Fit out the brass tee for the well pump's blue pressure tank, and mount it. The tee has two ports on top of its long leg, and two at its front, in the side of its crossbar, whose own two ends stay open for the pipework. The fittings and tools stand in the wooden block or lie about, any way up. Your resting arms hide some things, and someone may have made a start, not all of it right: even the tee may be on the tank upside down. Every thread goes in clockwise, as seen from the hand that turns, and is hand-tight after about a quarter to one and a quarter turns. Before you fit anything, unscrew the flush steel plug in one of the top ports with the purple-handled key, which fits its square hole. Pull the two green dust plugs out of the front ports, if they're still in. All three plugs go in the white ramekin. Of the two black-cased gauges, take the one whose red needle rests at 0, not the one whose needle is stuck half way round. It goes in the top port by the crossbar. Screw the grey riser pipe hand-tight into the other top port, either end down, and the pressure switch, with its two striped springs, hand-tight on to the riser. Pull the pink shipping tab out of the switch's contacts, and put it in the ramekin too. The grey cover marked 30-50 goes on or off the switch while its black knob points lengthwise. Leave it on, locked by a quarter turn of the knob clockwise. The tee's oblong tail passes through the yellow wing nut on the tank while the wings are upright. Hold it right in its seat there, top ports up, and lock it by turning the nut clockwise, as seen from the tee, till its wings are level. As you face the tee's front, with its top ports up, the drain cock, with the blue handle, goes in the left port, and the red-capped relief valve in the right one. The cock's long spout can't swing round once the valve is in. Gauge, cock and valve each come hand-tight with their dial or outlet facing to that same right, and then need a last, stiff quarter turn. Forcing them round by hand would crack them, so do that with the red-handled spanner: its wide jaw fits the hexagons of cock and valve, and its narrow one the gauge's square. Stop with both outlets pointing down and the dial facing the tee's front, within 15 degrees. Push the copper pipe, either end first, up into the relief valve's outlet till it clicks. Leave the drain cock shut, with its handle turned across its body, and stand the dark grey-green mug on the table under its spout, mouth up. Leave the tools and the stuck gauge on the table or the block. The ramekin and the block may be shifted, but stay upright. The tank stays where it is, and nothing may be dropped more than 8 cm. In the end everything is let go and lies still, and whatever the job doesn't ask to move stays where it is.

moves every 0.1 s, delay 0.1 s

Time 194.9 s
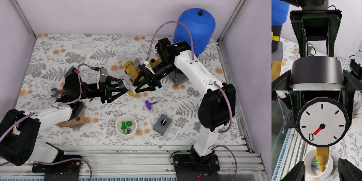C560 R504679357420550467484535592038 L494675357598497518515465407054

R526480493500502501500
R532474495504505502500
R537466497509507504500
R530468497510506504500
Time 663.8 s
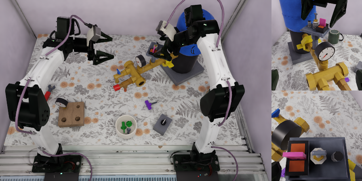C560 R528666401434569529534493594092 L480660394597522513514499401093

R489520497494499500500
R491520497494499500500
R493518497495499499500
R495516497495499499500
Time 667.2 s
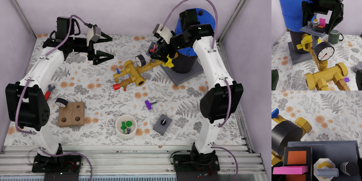C560 R525671401434569530539497592080 L480660394597522513514499401093

R506497511501535499490
R507497510500537499490
R508498510499538499490
R509499508499539499490
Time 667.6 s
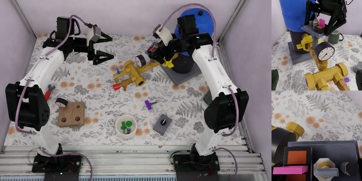C560 R525671401442568544558497581080 L480660394597522513514499401093

R510499507499540500490
R510500505498542500490
R511500504498543500490
R512501502497544500490
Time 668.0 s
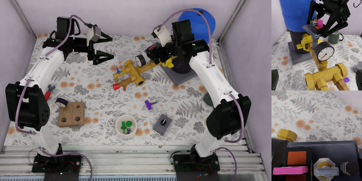C560 R525671401454568557576497565080 L480660394597522513514499401093

R511502500497543501490
R509501498497543501490
R507501497498538502490
R504500497498533502490
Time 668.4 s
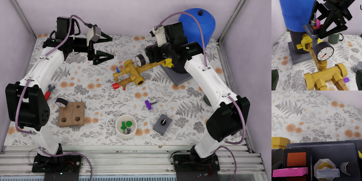C560 R525671402469569566588496547080 L480660394597522513514499401093

R502500496499528503490
R502500496499523503490
R502500496499520503490
R502500496498518502490
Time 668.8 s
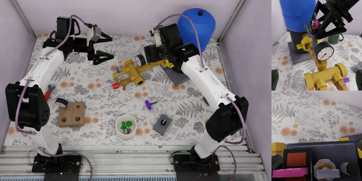C560 R525671402476568569593496536080 L480660394597522513514499401093

R502500496498517502490
R501500496498517502490
R501499497499517502490
R501499497499516502490
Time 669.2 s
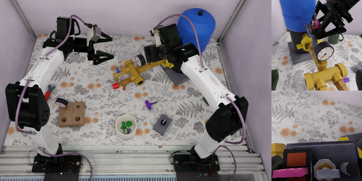C560 R526671402477568569594496535080 L480660394597522513514499401093

R501499497499516502490
R501499497499516502490
R501500496499516502490
R501500496499516502490
R501500496498515502490
R501500496498515502490
R505501496498522502490
R508501496498528502490
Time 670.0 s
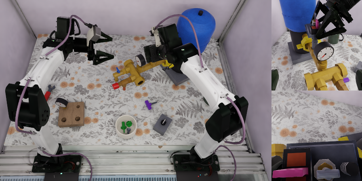C560 R526671402478568570594496534080 L480660394597522513514499401093

R509501496498531502490
R506500496498530502490
R503500497499527503490
R501499497499524503490
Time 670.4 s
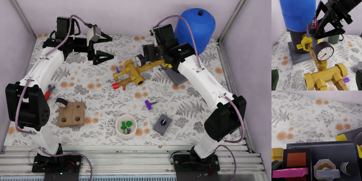C560 R526671402486569571597496523080 L480660394597522513514499401093

R501499496500520502490
R501499496500518502490
R501499496500516502490
R501499496500515502490
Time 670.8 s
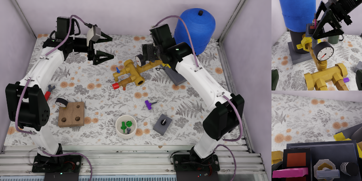C560 R526671402490569572598496517080 L480660394597522513514499401093

R501499496500515502490
R501499496500515502490
R501499496500515502490
R501499496500515502490
R501499496500515502490
R501499496500514502490
R501499496500514502490
R501499496500514502490
R501499496500514502490
R501499498500512502490
R500499499500509502490
R500499499500507501490
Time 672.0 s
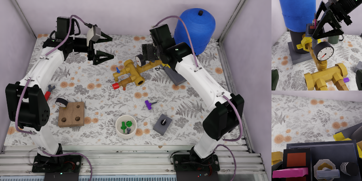C560 R526671402490569572599497516080 L480660394597522513514499401093

R500499500500504501490
R501500500500503500490
R502500500500501500490
R504501501
R505501501500502500490
R504501501500502500514
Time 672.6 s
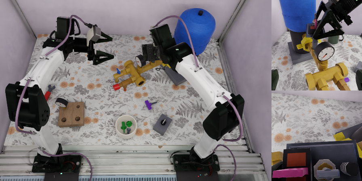C560 R526671401490569572598496518080 L480660394597522513514499401093

R504501501500502500514
R504501502500503500513
R506494505503503499500
R507493506503503498500
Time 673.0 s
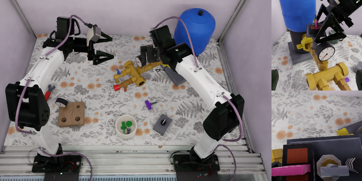C560 R525673400488571570598499518092 L480660394597522513514499401093

R506493506504503497500
R506491499502502497500
R507490492501502496500
R506482486501501497500
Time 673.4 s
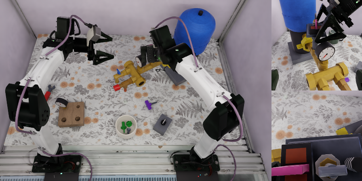C560 R526674400489571569598498518092 L480660394597522513514499401093

R504475482502500498500
R498465479505496501500
R492456478509493504500
R498463473510491505500
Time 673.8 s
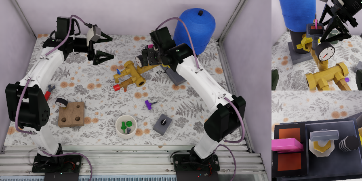C560 R527674396491574567598495518092 L480660394597522513514499401093

R506476467509490505500
R510498463507487503500 L499501502499499501500
R508509466506485503500 L498503504498498501500
R505513472507483503500 L498504506498496502500
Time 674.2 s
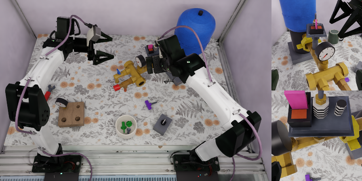C560 R530672384484572567597497526092 L480660394597522513514499401093

R501512475508482504500 L507504507497496504460
R501511476510480505500 L515504508497495506460
R499509475510479506500 L524503507497495507460
R496499486510483505500 L521503506497497505471
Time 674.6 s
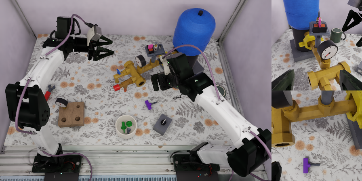C560 R534682372474573563592498540092 L480661396596525516517498402052

R495499486510483505460 L527504506497497505477
R494502484509482505460 L530505508497497506490
R499513476508481504469 L536504510497497507500
R499507479508483503495 L533503508497498506500
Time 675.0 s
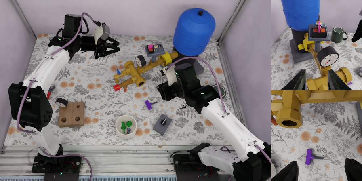C560 R535688364463571560585500553052 L488659396594528517518498402027

R499506481508484504500 L532504508497497506500
R499508481508484504500 L531506509496496507500
R503516476506484503500 L536505511497495507500
R502511480506485503500 L532506509497496507500
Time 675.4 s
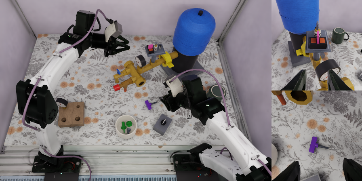C560 R538695356455570555578501562049 L498658397593533517519499402027

R502510480507485503500 L529507507497496506500
R503514478506485503500 L525507508497495506500
R506522472505484502500 L526506508498495506500
R502513479505487502500 L521506507498496505500
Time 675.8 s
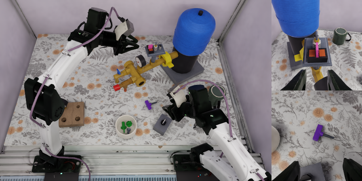C560 R541702349449569551572502570049 L506657398591537518520499402027

R501512480505486502500 L514508505498497504500
R499511481505486502500 L506509505498498503500
R501516480504486502500 L503508506498498502500
R501514480503488502500 L503507506
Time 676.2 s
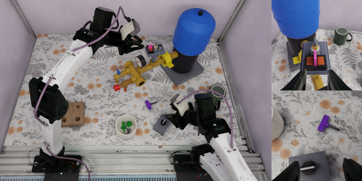C560 R544708343444567549566500575049 L510657398590539519521499402027

R498507485504488502500 L504506506
R497504487504489503500 L503505506
R497503489504490503500 L502503504
R497503490504492503500
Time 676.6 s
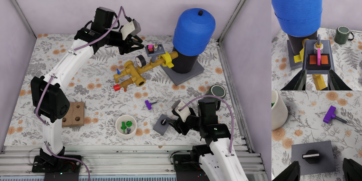C560 R546712339441566546561500579049 L511659399589541520522498403027

R496503490503492503500 L501499499
R496502491503492503500 L501498498
R497502491503493503500 L501498498
R497502492503494503500 L501498498
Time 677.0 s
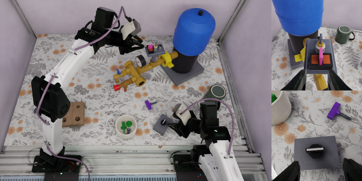C560 R546714336438565544558500581049 L511659400589541520523498403027

R496500493503494503500 L501498498
R495498496503495503500 L501498498
R495496498503495503500 L500498499
R495496498503496502500
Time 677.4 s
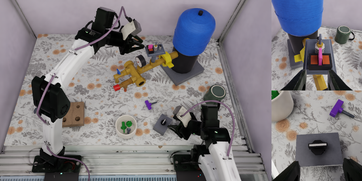C560 R547715335437565543557500582049 L511659400589541520523498403027

R496495499503496502500
R496496499502497502500
R497497499502497502500
R498497500
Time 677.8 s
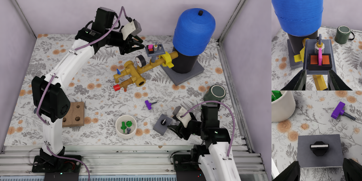C560 R546715335436564543555499584049 L511659399589541520523498403027

R499498500
hold
hold
hold
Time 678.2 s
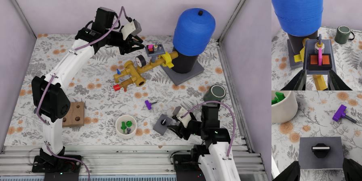C560 R545714334434562543553498585049 L511659399589541520523498403027

hold
R500502501 L502496501503499498500
R501503503501501500500 L504493502505499496500
R500506503 L504496500505498496500
R500509505502502500500 L504500496503498497500
R498508506503502500500 L504499493502498498500
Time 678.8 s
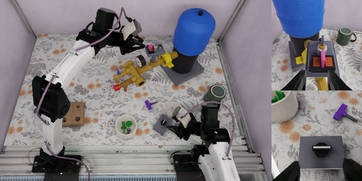C560 R545716334434562542553499585049 L512661400590539521523499403027

R497506509503502500500 L505496494503499498500
R495503510504502500500 L506496497503498498500
R495503512503503499500 L508498500502498499500
R496505512502504499500 L510501501
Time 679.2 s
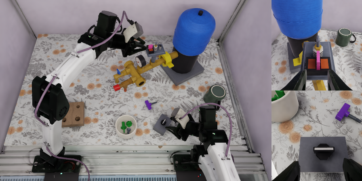C560 R544718335433561542552499585049 L514661399590538521523500403027

R496505513502504498500 L512502502
R497506513502504498500 L514504504
R496506513502504498500 L515506506
R499504512502505499500 L512507507
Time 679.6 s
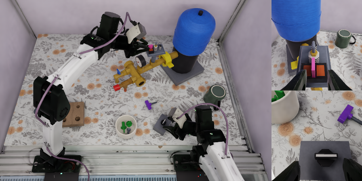C560 R541720336432561541551499586049 L517661398590537522523500403027

R499503512502505499500 L511509508
R498503513503505499500 L510511509500499500500
R496505511502504498500 L508509509
R496507509501503498500 L507509508
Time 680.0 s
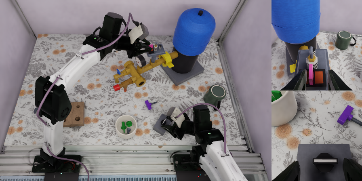C560 R540721337432560542552499586049 L519661398590537522523501403027

R498504510502504498500 L505507507
R500504509501504499500 L505506506
R499505507501503498500 L505506505
R500504506501503498500 L505505505
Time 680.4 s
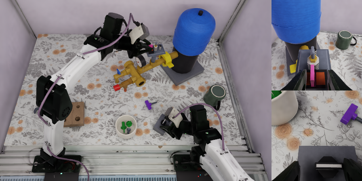C560 R538723337432561541551500586049 L519662399590537522523501403027

R500503505501503498500 L504506505
R501501507502503499500 L502505504
R502500507502504499500 L500502503
R502500507502503499500
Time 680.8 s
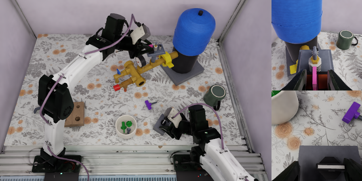C560 R538724337432562540551500586049 L521663400590537522523501403027

R502500506502503499500 L499498500500500500474
R501499505502503499500 L499499500500500500474
R501500504 L499500500500500500485
R501500502
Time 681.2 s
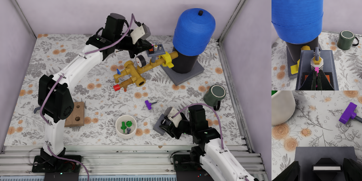C560 R538724338433562542553499585049 L521663400590537523524501403003

R501499502
hold
hold
hold
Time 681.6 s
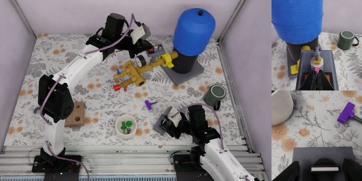C560 R538724338434562543554499584049 L521663400590537523524501403003

R500499500500500500460
R500499500500500500460
R500500500500500500464
R500500499500500500471
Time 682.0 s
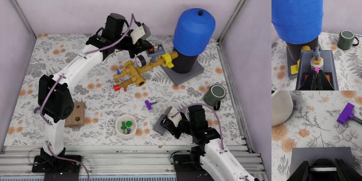C560 R538724339434562543554498584029 L521663400590537523524501403003

R500500499500500500471
R500500499500500500471
hold
R500502499
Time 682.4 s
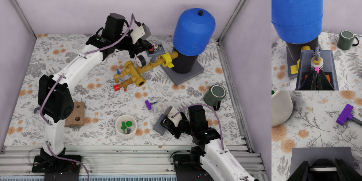C560 R538724339434562544554498584029 L521663400590537523524501403003

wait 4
L500500498499500501498
L499499498498500502498
L498497498497500502498
L497493498497500502498
L498488499
L498483498499500501498
L499478499501500499498
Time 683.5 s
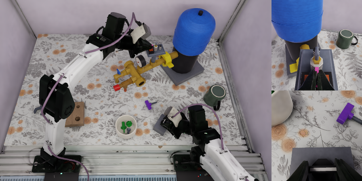C560 R538724339434562543554498584029 L521663400590539521524499403003

L499473499503500498498
L499473499504500498498
L499473498505500497498
L499473498505500497498
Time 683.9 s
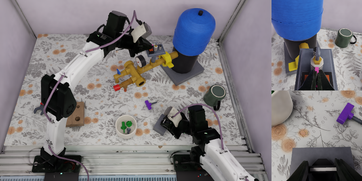C560 R538724339434562543554498584029 L521663400589541521524496403003

L499473498506500496498
L499473498506500496498
L499473498506500496498
L499474498506500496498
L499474499506500496498
L500475498506501496498
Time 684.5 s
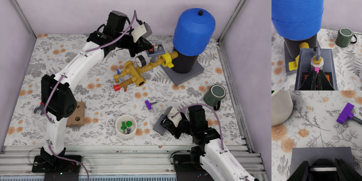C560 R538724339434562543554498584029 L521663400588542521525497403003

L500476498505501496498
L499490498
L499511499497500502498
L500526502494500504498
